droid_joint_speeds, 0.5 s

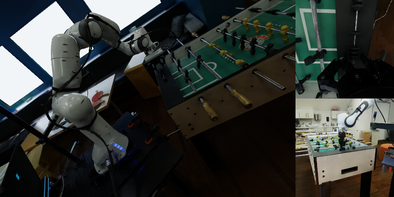R joints 18 42 7 -98 -5 139 -34, 612 272 144, 0 0 -100, -86 52 0, 48. Camera 78 -721 663, 26 82 -51, 68 -53 -51

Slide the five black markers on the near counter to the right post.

[0.00, 0.02, 0.00, 0.00, 0.00, 0.02, 0.00, 0.47]
